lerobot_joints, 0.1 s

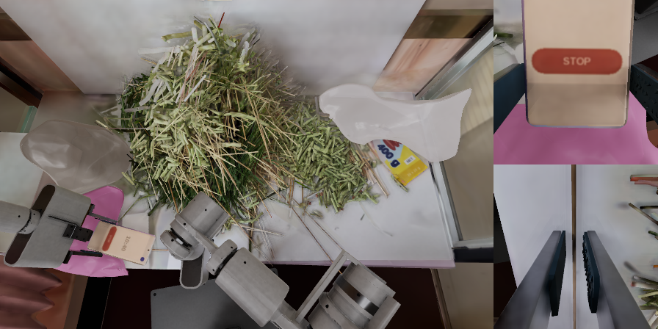R joints -54 105 49 -50 14 87 -39, 378 -68 13, 0 0 -100, 98 -19 0, 11. L joints -134 -84 152 -72 -56 83 61, 451 179 112, -13 -26 -96, -91 41 1, 76. Torso joints 283. Base. Camera 331 -198 776, 35 -3 -94, -17 -99 -3
{"right_j1.pos": -53.6, "right_j2.pos": 104.6, "right_j3.pos": 49.2, "right_j4.pos": -50.4, "right_j5.pos": 13.7, "right_j6.pos": 87.4, "right_j7.pos": -38.6, "right_grip.pos": 12, "left_j1.pos": -134.1, "left_j2.pos": -83.7, "left_j3.pos": 152.4, "left_j4.pos": -71.7, "left_j5.pos": -55.9, "left_j6.pos": 83.1, "left_j7.pos": 61.4, "left_grip.pos": 81, "t1.pos": 283.1, "forward.pos": 0.0, "left.pos": 0.0, "turn_left.pos": 0.0}

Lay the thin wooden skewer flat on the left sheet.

{"right_j1.pos": -53.6, "right_j2.pos": 104.5, "right_j3.pos": 49.1, "right_j4.pos": -51.1, "right_j5.pos": 13.7, "right_j6.pos": 88.2, "right_j7.pos": -38.3, "right_grip.pos": 11, "left_j1.pos": -134.1, "left_j2.pos": -83.7, "left_j3.pos": 152.4, "left_j4.pos": -71.7, "left_j5.pos": -55.9, "left_j6.pos": 83.1, "left_j7.pos": 61.4, "left_grip.pos": 68, "t1.pos": 283.1, "forward.pos": 0.0, "left.pos": 0.0, "turn_left.pos": 0.0}
